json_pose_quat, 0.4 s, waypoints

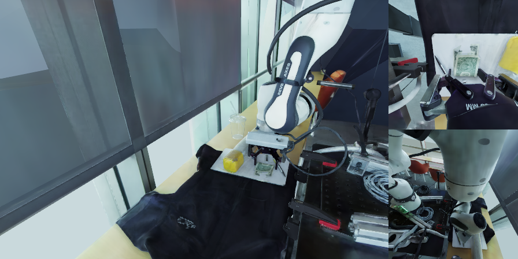R 490 -109 30, 0 0 -100, 99 12 0, 79. Camera 318 568 515, 56 -72 -41, -81 -58 -9
{"arm": {"position": [0.490, -0.109, 0.030], "rotation": [0.002, 0.664, 0.748, 0.001], "gripper": 0.079}}

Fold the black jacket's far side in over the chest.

{"arm": {"position": [0.491, -0.108, 0.033], "rotation": [-0.001, 0.665, 0.747, 0.000], "gripper": 0.078}}
